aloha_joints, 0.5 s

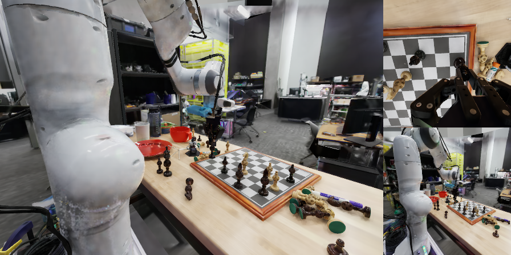R joints 5 -2 12 -132 1 132 28, 489 150 110, 0 0 -100, 21 98 0, 16. Camera -33 -309 361, 64 73 -25, 75 -66 -1
[0.080, -0.031, 0.212, -2.305, 0.018, 2.309, 0.490, 0.19]

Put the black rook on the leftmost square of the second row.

[0.080, -0.025, 0.209, -2.328, 0.017, 2.335, 0.487, 0.00]
